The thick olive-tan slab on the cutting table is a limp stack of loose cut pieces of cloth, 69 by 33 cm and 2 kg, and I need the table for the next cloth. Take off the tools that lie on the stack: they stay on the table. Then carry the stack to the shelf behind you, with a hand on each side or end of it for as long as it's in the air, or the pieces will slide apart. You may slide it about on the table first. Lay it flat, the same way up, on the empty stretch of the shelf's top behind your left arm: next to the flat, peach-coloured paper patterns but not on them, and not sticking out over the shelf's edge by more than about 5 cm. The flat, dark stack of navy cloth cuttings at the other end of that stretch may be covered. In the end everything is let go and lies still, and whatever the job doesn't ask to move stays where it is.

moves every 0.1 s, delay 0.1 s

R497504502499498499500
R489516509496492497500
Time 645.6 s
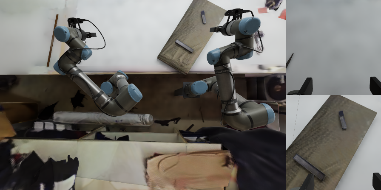C585 R613720369501588547600498501087 L382718367501588547600500499087

R477534517491484494500
R465552524487476492500
R457565524485470491500
R453575521483466491500
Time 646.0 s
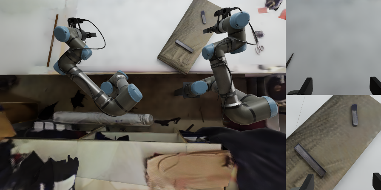C585 R604733375499593537597492523087 L382718367501588547600500499087

R452580515482464491500
R453580509482465492500
R458575502483467494500
R465566497485471495500
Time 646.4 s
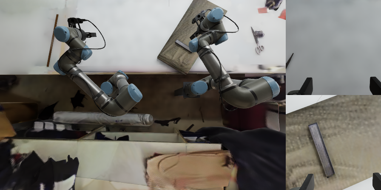C585 R589758380498599517580491560087 L382718367501588547600500499087

R474552495488477497500
R484533496493486498500
R493515498497494500500
R498504499
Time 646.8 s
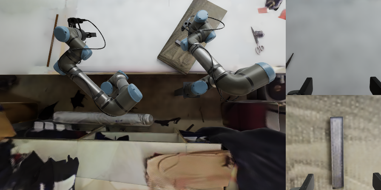C585 R578779379500600500557500582087 L382718367501588547600500499087

hold
hold
hold
R499514502
R496544503
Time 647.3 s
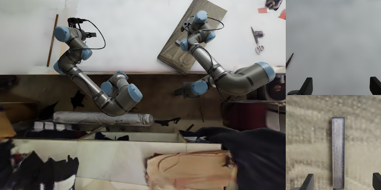C585 R578780379500600500557500582087 L382718367501588547600500499087

R495570502
R496565498
R498534498
R499509499
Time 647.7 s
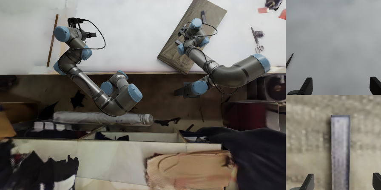C585 R576800379500600500557500582087 L382718367501588547600500499087

hold
hold
hold
R500502500500499500474
R500504500500499500474
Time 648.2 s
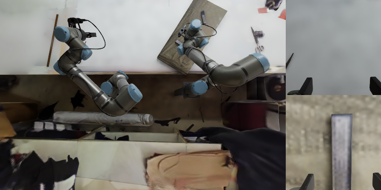C585 R576801379500600500557500582087 L382718367501588547600500499087

R500505500500499500475
R500505500500500499492
R500504500
R500504500
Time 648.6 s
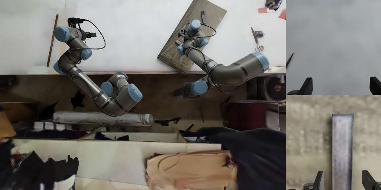C585 R576802379500600500556500583061 L382718367501588547600500499087

R501503500
R501503500
R501503500
R501504499
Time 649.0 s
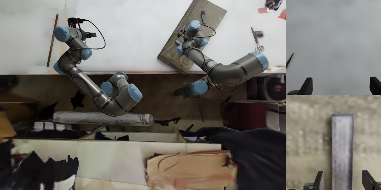C585 R576803379500600500556500583061 L382718367501588547600500499087

R501504499
R501504500
R500503500
R500503500
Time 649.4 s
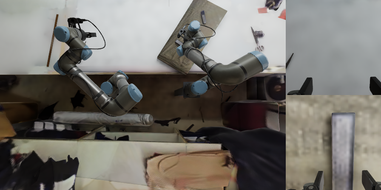C585 R576804379500600500556500583061 L382718367501588547600500499087

R501503499
R501503500
R501502500500500500460
R500501500500500500460
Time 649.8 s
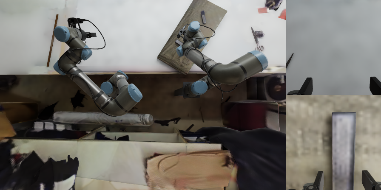C585 R576805379500600500556500583061 L382718367501588547600500499087

R500501500500500500460
R500501500500500500460
R500500500500500500466
R500500500500500500466
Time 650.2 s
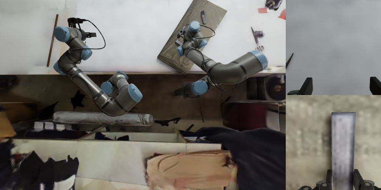C585 R576805379500600500556500583034 L382718367501588547600500499087

R500500500500500500466
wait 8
R500487500
R500463501
R500452501
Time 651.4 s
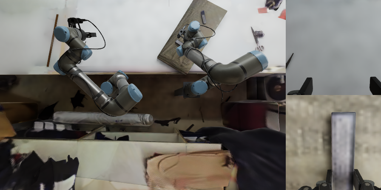C585 R576803378501600499556500583034 L382718367501588547600500499087

R499466502
R500489500
R499497502
R499498502
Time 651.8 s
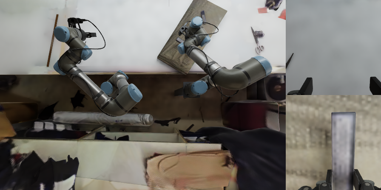C585 R576793378501600500556500583034 L382718367501588547600500499087

R499498502
hold
R506499501
R524500502
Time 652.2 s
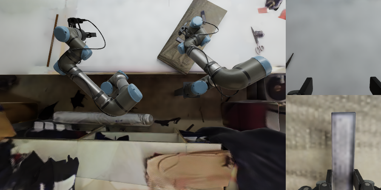C585 R576793379500600500556500583034 L382718367501588547600500499087

R550501503
R576504500
R595504494
R607505483
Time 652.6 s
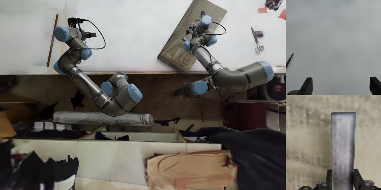C585 R596793379500600500556500583034 L382718367501588547600500499087

R612505472500501500490
R609506460
R601505452
R588505447
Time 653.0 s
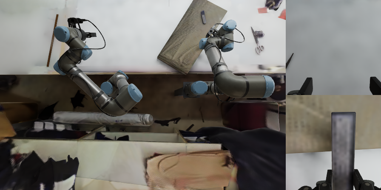C585 R635795369500600500557500582034 L382718367501588547600500499087

R571504449
R552504457
R531502472
R513501487
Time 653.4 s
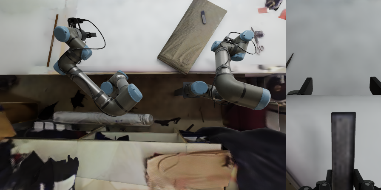C585 R658796353500600500557500582034 L382718367501588547600500499087

R503501497
hold
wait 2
R500514501
R500542502
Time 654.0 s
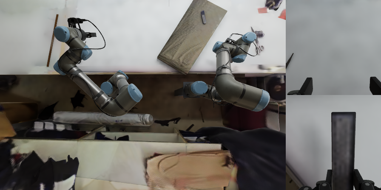C585 R662797350500600501557499582034 L382718367501588547600500499087

R500566500
R499561497
R499532497
R499508499
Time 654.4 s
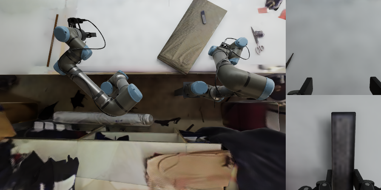C585 R662816350500600500557500582034 L382718367501588547600500499087

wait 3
R500501500
R500502500
R500503500
R500504499
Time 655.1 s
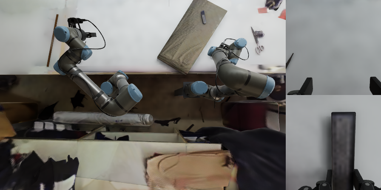C585 R662817350500600501557499582034 L382718367501588547600500499087

R500504499
R500504499
R500504499
R500504499
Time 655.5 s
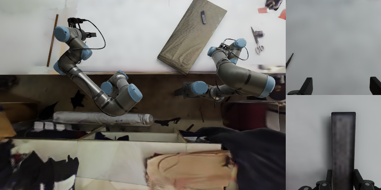C585 R662818350500600501557499582034 L382718367501588547600500499087

R500504500
R500503500
hold
hold
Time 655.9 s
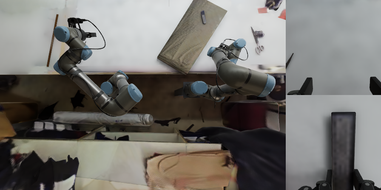C585 R662819350500600500557500582034 L382718367501588547600500499087

hold
R500500499499500500540
R500499499500500500540
R500499499500500500540
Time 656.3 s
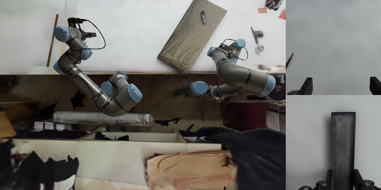C585 R662819350500600500557500582038 L382718367501588547600500499087

R500499500500500500540
R500500499499501500532
R500500499499501500519
R500500500500500500506
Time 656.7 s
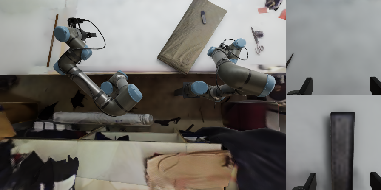C585 R662818350500600500557500582081 L382718367501588547600500499087

hold
hold
hold
hold
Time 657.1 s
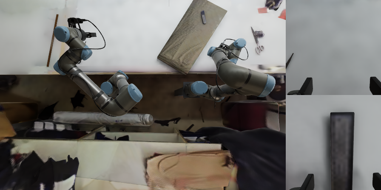C585 R662818350500600500557500582087 L382718367501588547600500499087

R500487501
R501458502
R500430502
R500433499
R499463498
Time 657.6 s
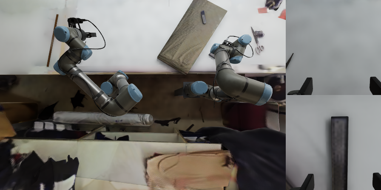C585 R662803350500600500557500582087 L382718367501588547600500499087

R500490500
hold
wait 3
R500498505500501500500
R500494516500503500500
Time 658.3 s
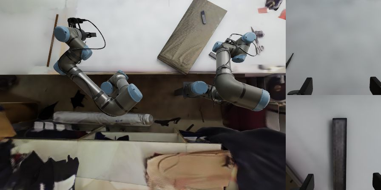C585 R662797350500600500557500582087 L382718367501588547600500499087

R499489531500507500500
R497485548500510500500
R493482563500513500500
R489480575500515501500
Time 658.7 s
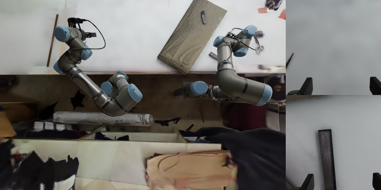C585 R661793362500600500564500577087 L382718367501588547600500499087

R484479584500517501500
R479480589500519500500
R472481592500520500500
R466484592500520500500
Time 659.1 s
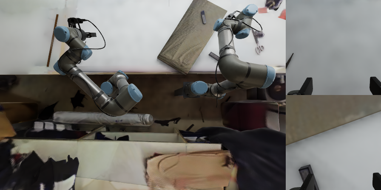C585 R655785393500600500580500561087 L382718367501588547600500499087

R461487589500520500500
R457490584500519500500
R455493576500518500500
R455495567499517500500
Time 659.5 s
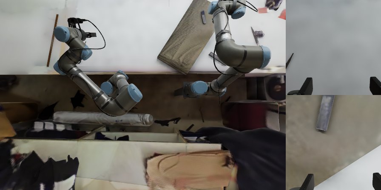C585 R641780425500600501592500539087 L382718367501588547600500499087

R457498556499515500500
R463499545499512500500
R471501533500509500500
R482501519500506500500
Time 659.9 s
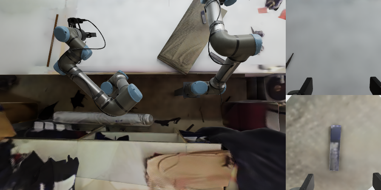C585 R626779445500600500598500522087 L382718367501588547600500499087

R492501508
R498501501
hold
hold
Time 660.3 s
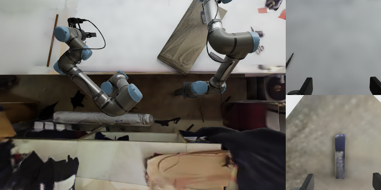C585 R623779449500600500598500518087 L382718367501588547600500499087

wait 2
R501522501
R502561501
R502577499
R502551497
R501515499
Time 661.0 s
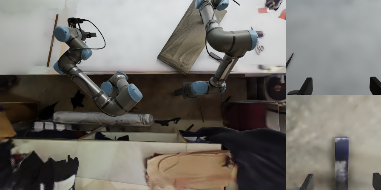C585 R623798449500600500598500518087 L382718367501588547600500499087

hold
hold
hold
R501503500500499500474
R500505500500499500474
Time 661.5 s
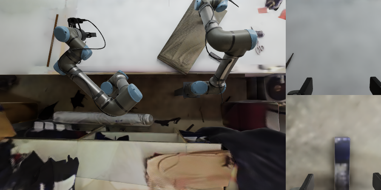C585 R623800449500600500598500518087 L382718367501588547600500499087

R500506500500500500475
R500505500500501500492
R500505500
R500505500
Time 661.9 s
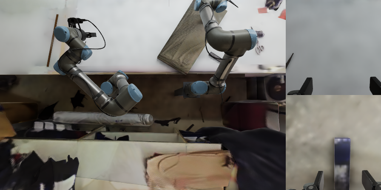C585 R623801449500600500598500518061 L382718367501588547600500499087

R500505500
R500504500
R500504500
R500504499
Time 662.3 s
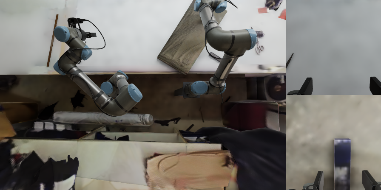C585 R623803449500600500598500518061 L382718367501588547600500499087

R500504500
R500503500
R500503500
R500502500
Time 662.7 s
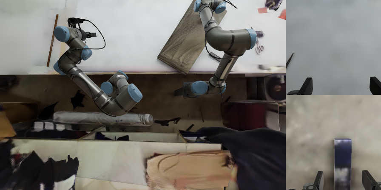C585 R623804449500600500598500518061 L382718367501588547600500499087

R500503500
R500504500
R500504500
R500503500
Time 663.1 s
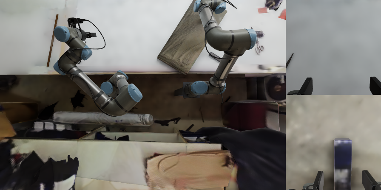C585 R623805449500600500598500518061 L382718367501588547600500499087

R500502500500500500460
R500501500500500500460
R500501500500500500460
R500501499499500500460
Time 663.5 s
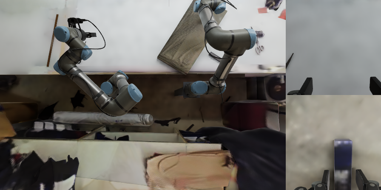C585 R623805449500600500598500518036 L382718367501588547600500499087

R500501499499500500472
R500501499500500500473
R500501500500500500473
R500500500500500500473
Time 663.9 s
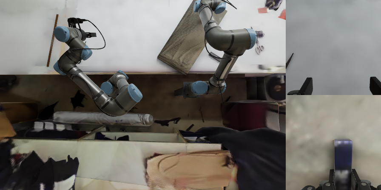C585 R623806449500600500598500518026 L382718367501588547600500499087

hold
hold
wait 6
R500487501
R500463501
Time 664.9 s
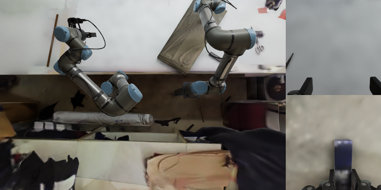C585 R623805449500600499598500518026 L382718367501588547600500499087

R500452501
R500464502
R500486501
R500496502
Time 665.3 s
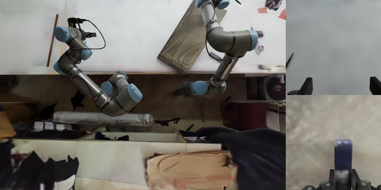C585 R623794448500600499598500518026 L382718367501588547600500499087

R500496502
R500496502
R500496502
R500497501
R500497501
hold
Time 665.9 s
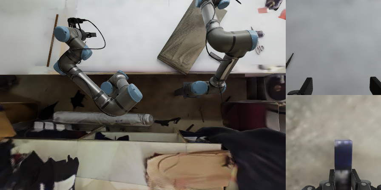C585 R623793449500600500598500518026 L382718367501588547600500499087

hold
R519501498
R567503492
R630506478
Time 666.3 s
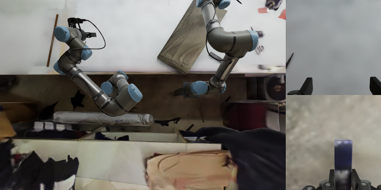C585 R627793448500600500598500518026 L382718367501588547600500499087

R603507481
R620508466
R630508451
R619508454
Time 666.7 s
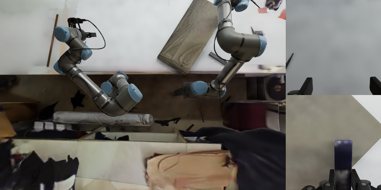C585 R669794439500600500598500518026 L382718367501588547600500499087

R590507455
R558506468
R551505471
R511503493
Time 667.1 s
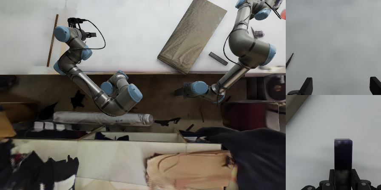C585 R704796423500600500598500518026 L382718367501588547600500499087

hold
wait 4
R500522501
R501560501
R500576500
